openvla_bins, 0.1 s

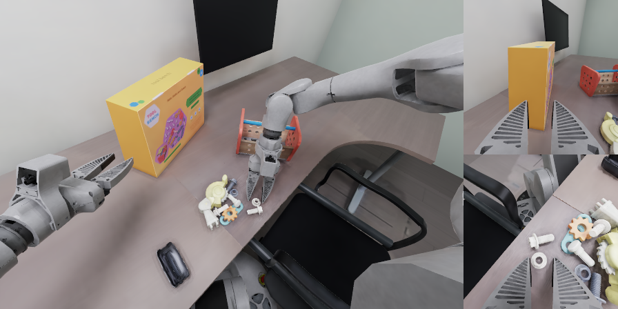R 89 156 684, -14 89 43, -99 -17 2, 41. L -301 17 503, 14 -44 89, 98 20 -6, 46. Base. Head -12 48. Camera 625, 9 -67 -74

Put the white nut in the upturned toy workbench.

129 129 129 128 128 128 75 128 128 128 128 128 128 102 128 128 128 128 128
